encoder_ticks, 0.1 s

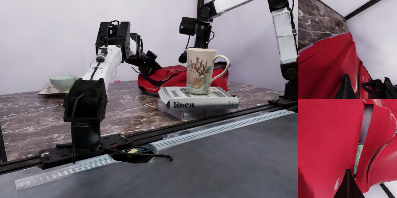R joints 36 105 85 -59 5 -65, 330 -204 100, 18 2 -98, 97 13 19, 0. L joints -39 158 138 -6 40 -50, 483 -116 100, 15 -93 -34, -33 -37 87, 0. Camera -552 563 269, 83 -49 -25, -51 -86 -1
2458,3247,3010,1376,2110,1309,0,1609,3844,3617,1979,2501,1477,0

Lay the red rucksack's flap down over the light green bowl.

2526,3288,3167,1252,2120,1377,34,1609,3845,3605,1970,2495,1475,0
